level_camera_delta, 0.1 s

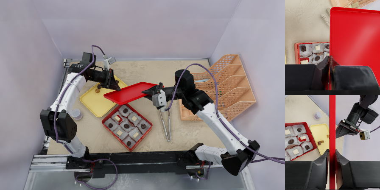R 20 630 376, -97 25 0, -19 -74 65, 11. L -115 726 471, 83 54 15, 54 -68 -50, 2. Camera 979, 2 86 51, 100 -2 0

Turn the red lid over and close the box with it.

R496497498501498503489 L497502503501499502498
